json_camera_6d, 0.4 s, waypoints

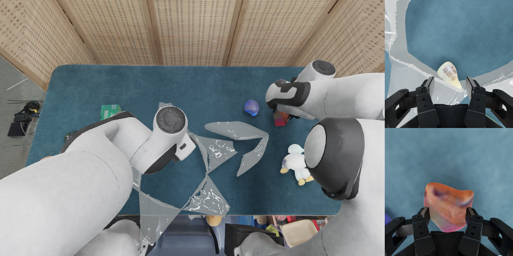R 403 -62 927, 2 37 93, 88 44 -20, 53. L -93 56 793, -14 23 96, -70 66 -26, 49. Camera 881, 1 -35 -94
{"right": {"position": [0.403, -0.062, 0.927], "rotation": [0.479, -0.819, 0.315, 0.878, 0.438, -0.196], "gripper": 0.053}, "left": {"position": [-0.093, 0.056, 0.793], "rotation": [0.700, 0.711, -0.073, -0.701, 0.664, -0.259], "gripper": 0.049}}

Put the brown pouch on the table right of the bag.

{"right": {"position": [0.399, -0.062, 0.938], "rotation": [0.467, -0.823, 0.324, 0.884, 0.440, -0.158], "gripper": 0.013}, "left": {"position": [-0.092, 0.056, 0.794], "rotation": [0.700, 0.710, -0.075, -0.701, 0.664, -0.260], "gripper": 0.049}}
